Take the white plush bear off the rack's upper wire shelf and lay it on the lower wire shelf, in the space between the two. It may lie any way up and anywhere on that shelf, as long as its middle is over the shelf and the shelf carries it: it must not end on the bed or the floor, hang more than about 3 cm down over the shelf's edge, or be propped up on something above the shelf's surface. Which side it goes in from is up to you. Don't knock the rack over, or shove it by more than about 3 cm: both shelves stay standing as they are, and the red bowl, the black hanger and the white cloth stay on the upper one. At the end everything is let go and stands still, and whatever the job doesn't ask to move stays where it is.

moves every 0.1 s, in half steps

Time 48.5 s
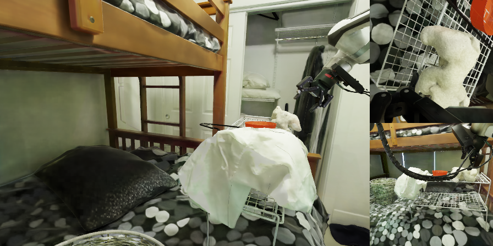C512 R624527461440580503420440501088e644472340

R499492518495504505500
R498490513497502505500
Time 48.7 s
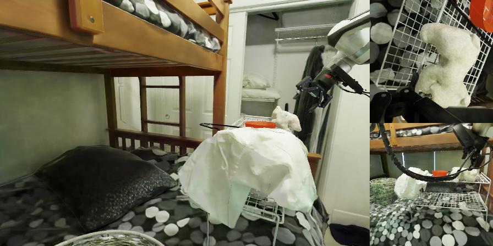C512 R624527461440580503420440502088e644473341

R498490511
R498490509
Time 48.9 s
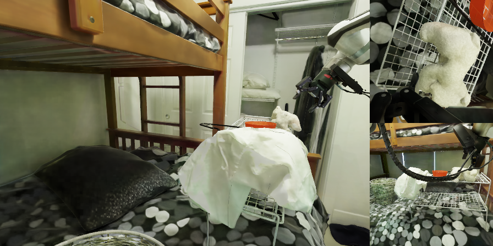C512 R624527462439579503421439502088e644473342

R499490506
R499492506
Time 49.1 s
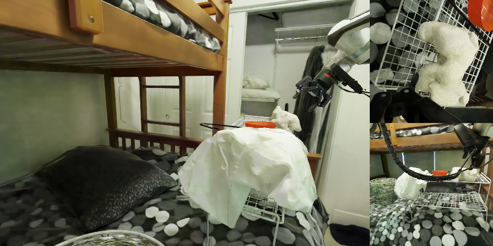C512 R624527462439579503421439502088e644473342

R499496504
hold
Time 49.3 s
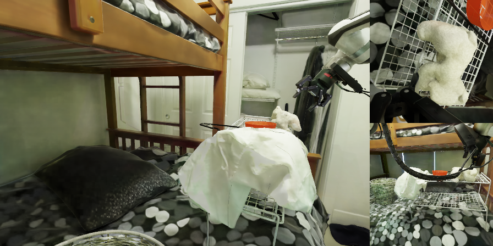C512 R624526463438579503421438503088e644474343

hold
hold
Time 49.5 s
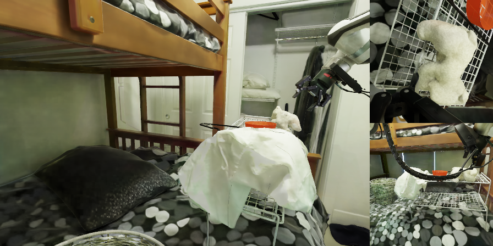C512 R624526463438579502421438503088e644474343

hold
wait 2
R485516499500510500500
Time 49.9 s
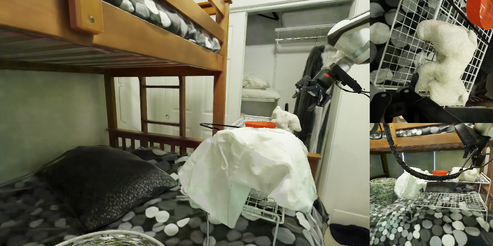C512 R624526463438579502421438503088e644474343

R469534498500520500500
R449552502500530500500
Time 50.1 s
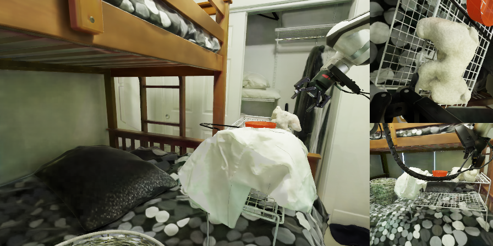C512 R622528464439579505421439507088e643474343

R432562497502536500500
R428558487502530500500
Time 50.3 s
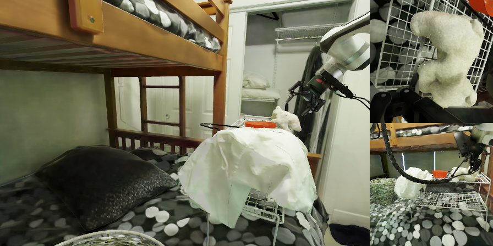C512 R617533467440579510422439513088e641473341

R433552480502522502500
R447540478502512502500
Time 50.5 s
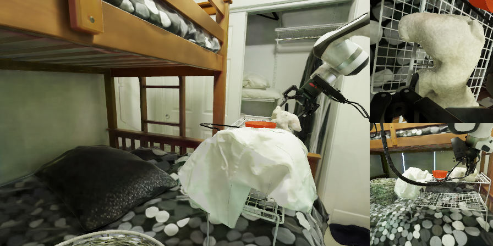C512 R612537467440579512423439517088e640471339

R459534479502508502500
R472526481
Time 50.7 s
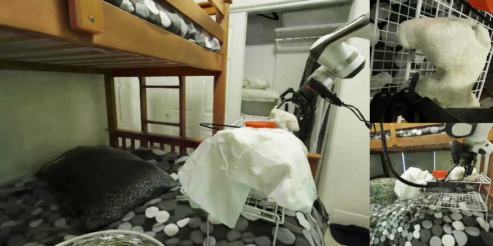C512 R609540466440579513423439518088e639471339

R477522484
R485514485502504500460
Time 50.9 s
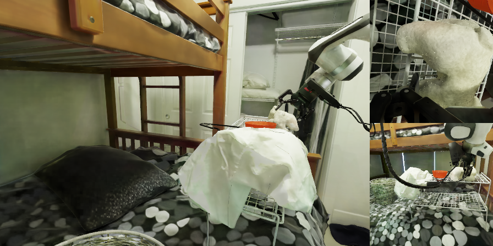C512 R607541466440579513423438519087e638471339

R491506485504502499460
R495502487504502499460
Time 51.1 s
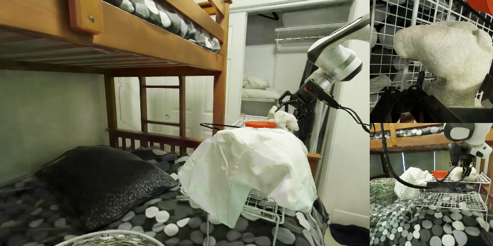C512 R607541466439578513424438519070e638471339

R497504486504502499460
R499508486504502497460
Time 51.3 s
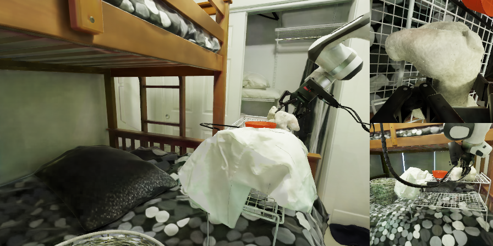C512 R606540466439578514424437518055e638471338

R503516485501502496460
R503516485501502496460
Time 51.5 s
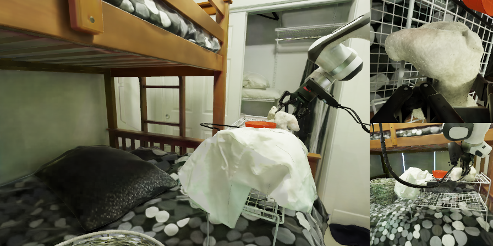C512 R606540466439578515424437519054e638470337

R504514487501500496460
R504514487
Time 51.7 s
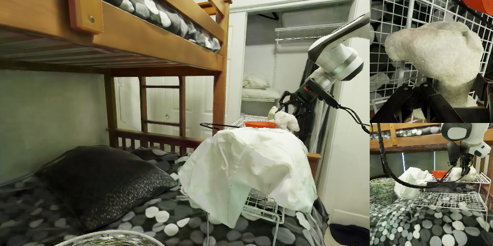C512 R606540466439578516424437519054e638470336

R504514487
R504514489
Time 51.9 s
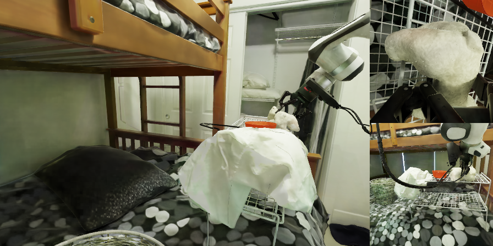C512 R606540465439578516425437519054e638469336

R504514491
R507500493
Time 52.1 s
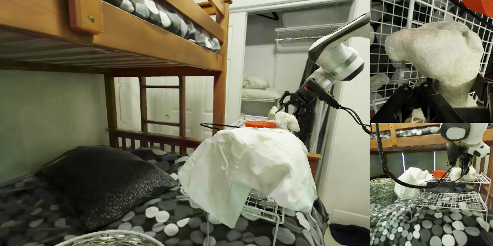C512 R606540465439578516425437519054e638469336

R509486492
R519466492
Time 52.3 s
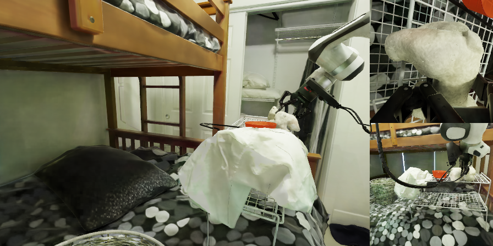C512 R606540465440578516424438519054e639469335

R531446490
R527448493
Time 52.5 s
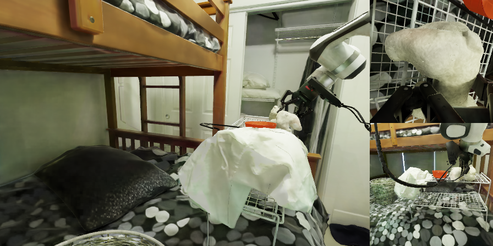C512 R608538464441579516423439518054e639469335

R520454496
R508464500
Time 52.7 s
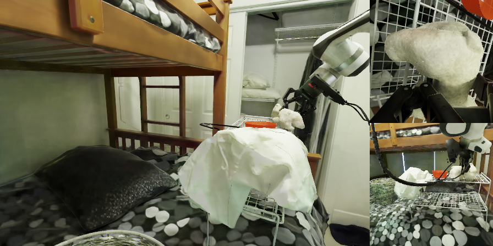C512 R609536463441579516423439518054e639468334

R503474504
R503478504
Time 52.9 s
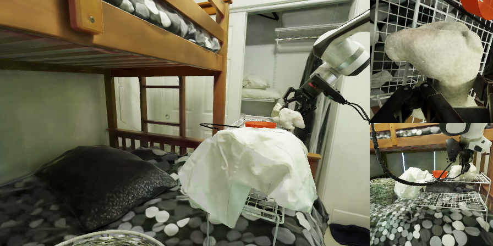C512 R609536463441579516423439518054e640468334

R501478504
R503478506
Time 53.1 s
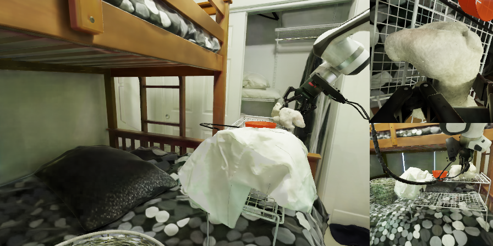C512 R609535463440579515423439518054e640468334

R503484507
R503492507
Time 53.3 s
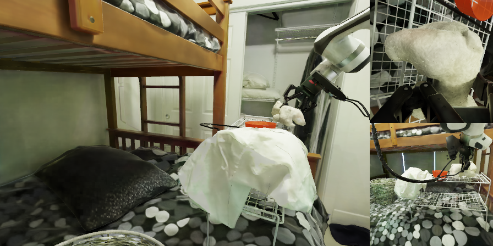C512 R609533463440579515423439518054e640468334

R502500508
R499506506
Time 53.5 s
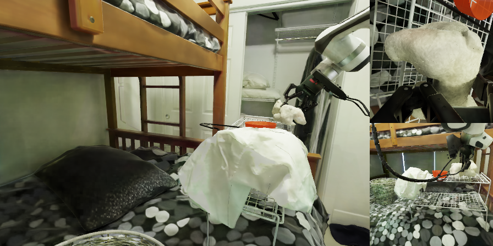C512 R610532463440579515423439518054e640468334

R499508504
R497506505
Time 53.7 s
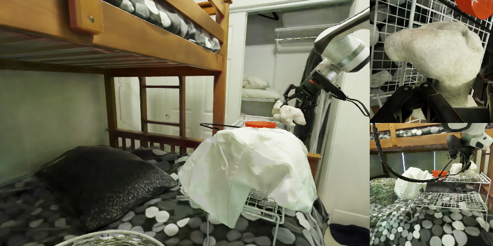C512 R610533464441579515423439519054e640468334

R498504502
hold
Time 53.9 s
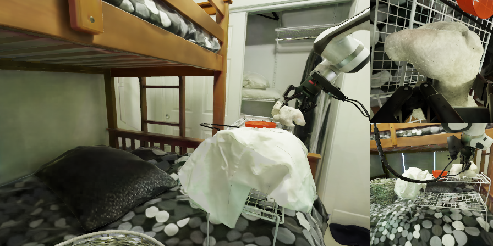C512 R610534464441579514423439519054e640469335

hold
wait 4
R522492488504506509490
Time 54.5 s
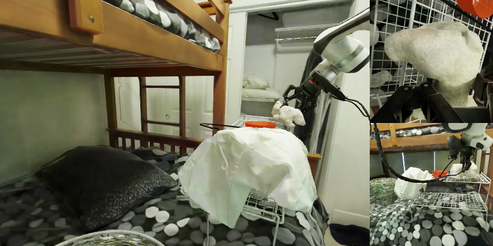C512 R610533464441579515423439519054e640469335

R546486477507510517490
R568488463511516526490
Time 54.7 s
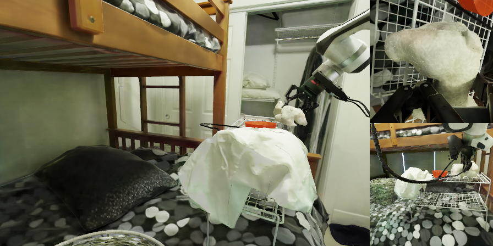C512 R613533464439577516425437520054e641468334

R582494450516518532490
R580500442519520533490
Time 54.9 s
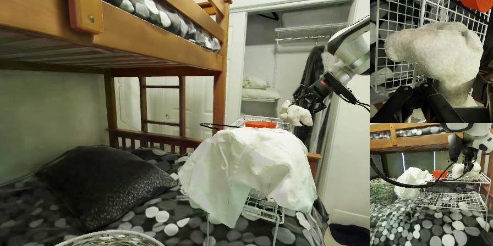C512 R620532462434573521431431521054e644466331

R574518439519520533490
R566536441519522533490
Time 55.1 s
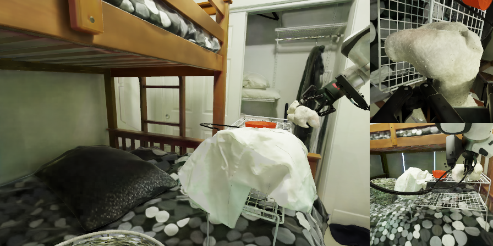C512 R626533459430566527437425522054e646464327

R560546444519520533490
R548566452519522533490
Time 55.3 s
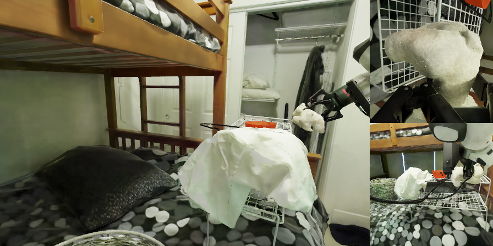C512 R631537456426559532445420522054e648463324

R538578462518522531490
R528582468518524529490
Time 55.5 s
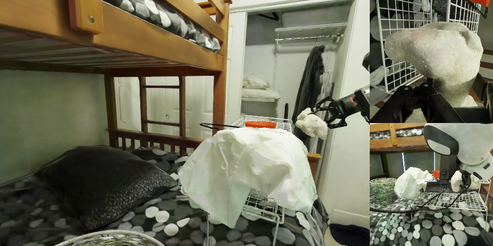C512 R634542454423552538453414521054e649463324

R510588480518524529490
R497592493518524529490
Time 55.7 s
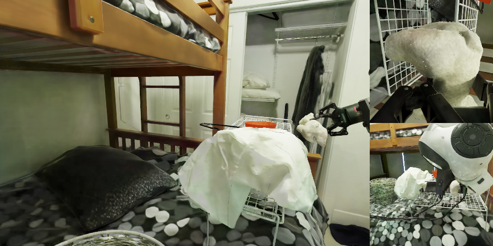C512 R634548453421544543461410520054e649464325

R490594502515524528490
R476594511515520524490
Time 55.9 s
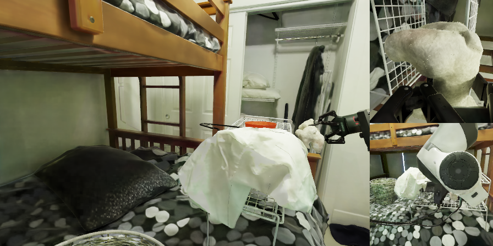C512 R633555453421537549469407519054e648465328

R461588518512518520490
R452582524512516518490
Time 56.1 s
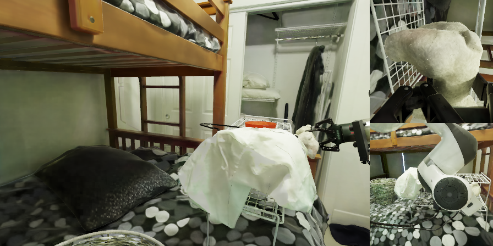C512 R630561455421531553474405518054e647467332

R442572527509512513490
R439566530505508507490
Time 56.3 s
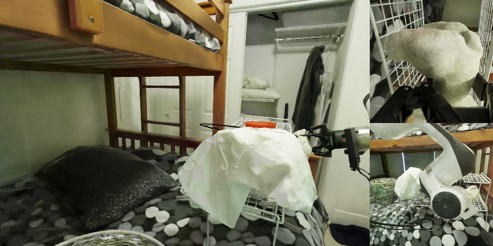C512 R625566457421527555478404517054e646469336

R435560533505504503490
R453542529
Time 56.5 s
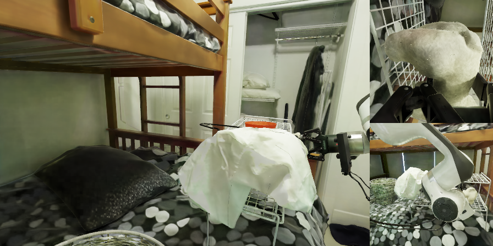C512 R620570458421526555480403516054e644471339

R450538536
R447540541503504495490
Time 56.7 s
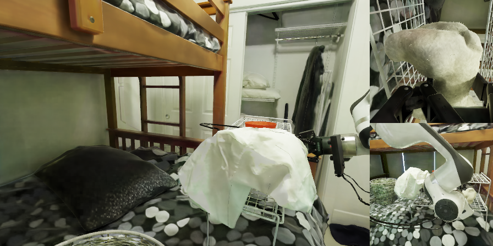C512 R615572460420525555481403516054e643473341

R450538538503506495490
R448540538501506494490
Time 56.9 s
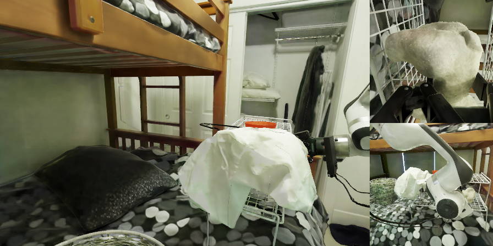C512 R611574462420524555481403515054e641474344

R454540535501506494490
R461536532501506494490
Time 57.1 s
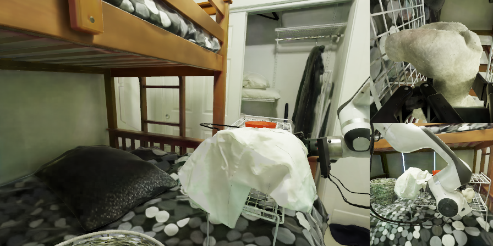C512 R606575464420524555481403515054e640476345

R471532528501506494490
R478530525501506494490
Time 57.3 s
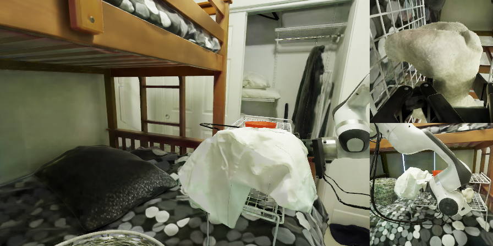C512 R603577466420524555481403515053e639477347

R486526521501506494490
R493528516501508494535
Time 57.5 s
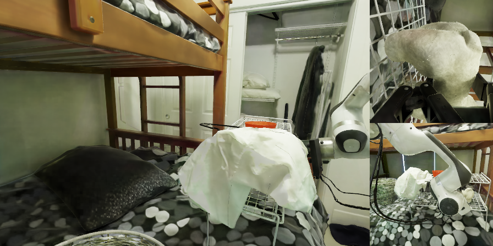C512 R602578467420524555481403515053e638478348

R500530512501508494535
R503532507501508494535
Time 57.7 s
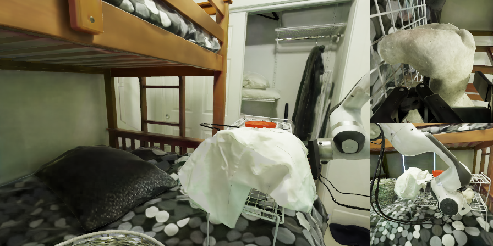C512 R601579467420524555481403515066e638479348

R507534507501506494527
R507534507501506494517
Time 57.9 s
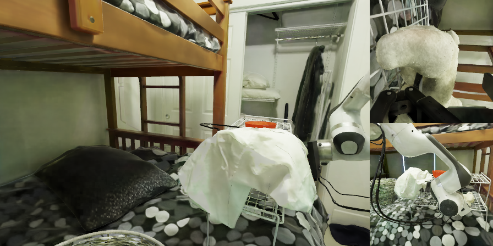C512 R601580468420524555481403515085e638479349

R507530505501506494507
R507524505501506494500
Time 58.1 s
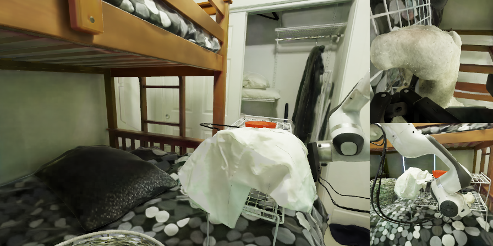C512 R601581468420525555481403516088e638480350

R507518505501506494500
R507516505501506496500
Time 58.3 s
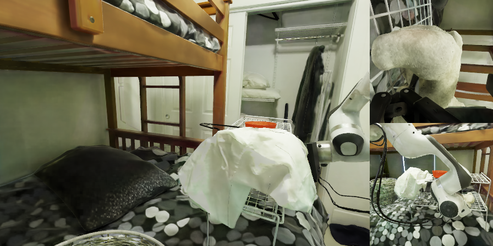C512 R601581468420525555481403516088e637480350

R507516503501506496500
R507516503501506496500
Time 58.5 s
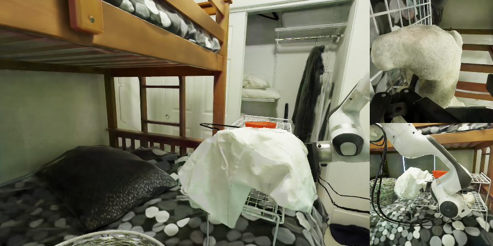C512 R602582468421524556481403515088e637480350

R504516501501504494500
R504512499
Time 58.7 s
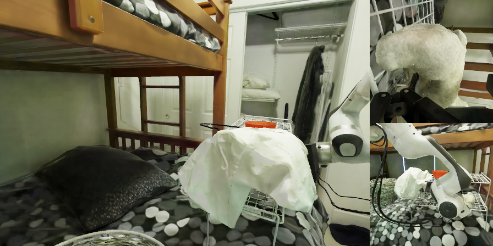C512 R602583468422525557480403515088e637480350

R502506498
hold
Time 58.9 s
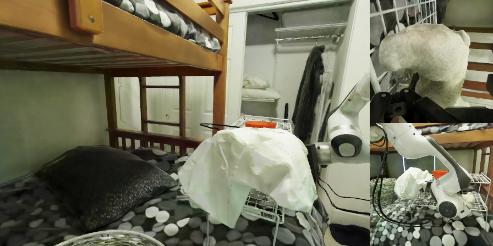C512 R602584468422526557479403515088e637481350

hold
R504498497
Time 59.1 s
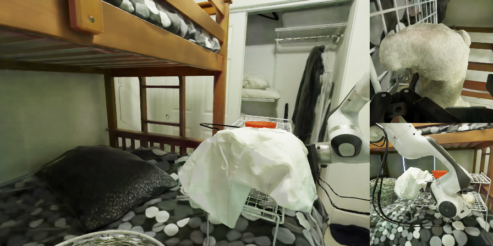C512 R602584469422526557479404515088e637481350

hold
hold
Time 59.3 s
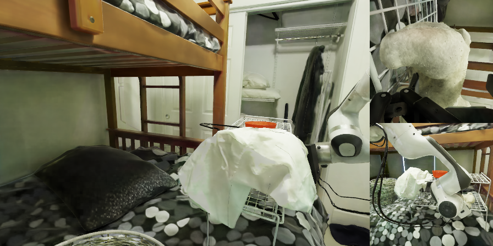C512 R602584469422526557479404515088e637480350

hold
R497498496
R499498496
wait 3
R509496484
R519496470
